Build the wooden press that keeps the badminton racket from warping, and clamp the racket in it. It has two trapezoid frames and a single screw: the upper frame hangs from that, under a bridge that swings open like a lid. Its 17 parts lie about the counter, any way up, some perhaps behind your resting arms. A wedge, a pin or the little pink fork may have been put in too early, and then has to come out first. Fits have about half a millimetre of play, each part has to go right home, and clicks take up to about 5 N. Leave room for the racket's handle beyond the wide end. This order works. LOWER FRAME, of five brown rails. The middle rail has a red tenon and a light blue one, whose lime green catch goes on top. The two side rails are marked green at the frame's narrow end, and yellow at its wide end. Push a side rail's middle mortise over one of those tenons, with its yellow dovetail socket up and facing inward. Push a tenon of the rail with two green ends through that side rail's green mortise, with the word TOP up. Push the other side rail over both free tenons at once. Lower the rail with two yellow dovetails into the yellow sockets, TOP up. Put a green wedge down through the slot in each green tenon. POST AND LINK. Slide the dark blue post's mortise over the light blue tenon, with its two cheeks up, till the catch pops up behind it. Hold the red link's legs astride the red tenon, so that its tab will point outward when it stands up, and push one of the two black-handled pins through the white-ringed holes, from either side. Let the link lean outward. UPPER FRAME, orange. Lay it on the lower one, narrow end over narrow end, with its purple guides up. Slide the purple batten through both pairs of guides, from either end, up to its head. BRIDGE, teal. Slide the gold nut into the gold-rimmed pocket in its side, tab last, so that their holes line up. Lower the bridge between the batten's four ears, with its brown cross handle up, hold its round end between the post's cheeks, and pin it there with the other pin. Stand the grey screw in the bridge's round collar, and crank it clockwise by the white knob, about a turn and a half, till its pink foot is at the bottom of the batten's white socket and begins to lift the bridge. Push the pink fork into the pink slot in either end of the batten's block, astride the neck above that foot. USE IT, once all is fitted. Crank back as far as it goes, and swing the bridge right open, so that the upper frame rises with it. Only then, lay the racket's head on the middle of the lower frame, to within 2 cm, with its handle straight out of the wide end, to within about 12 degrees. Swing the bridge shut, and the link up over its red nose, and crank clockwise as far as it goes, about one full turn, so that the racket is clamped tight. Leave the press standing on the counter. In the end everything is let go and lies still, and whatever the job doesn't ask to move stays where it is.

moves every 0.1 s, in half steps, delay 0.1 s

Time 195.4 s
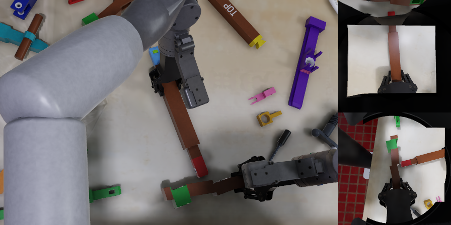C574 R570702262449585490483501598026e669631222 L538709313512594468407500463034e487608277

R478510504
R492516505
R497518506
R494516505
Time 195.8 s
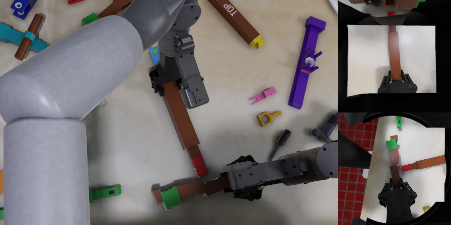C574 R566704262450586489480500598026e666635226 L538709313512594468407500463034e487608277

R496514504
R496512502
R496512504502498500490
R496512504
